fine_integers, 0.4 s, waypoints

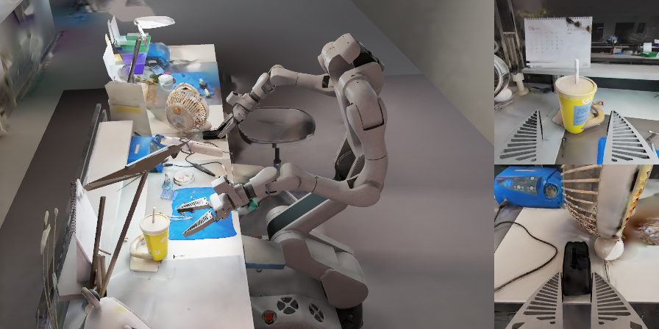R 433 -496 27, 67 1 -74, 1 -100 -1, 52. L 605 275 132, 93 15 -34, 16 -99 0, 119. Camera 516 1569 1246, -8 -82 -56, -99 10 0
43330,-49576,2653,-29240,-135,-11245,5203,60468,27520,13230,-24907,-2012,-17406,11872

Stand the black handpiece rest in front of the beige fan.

43394,-49490,2548,-29234,-161,-11227,7698,60484,27600,13183,-24927,-1999,-17366,11993
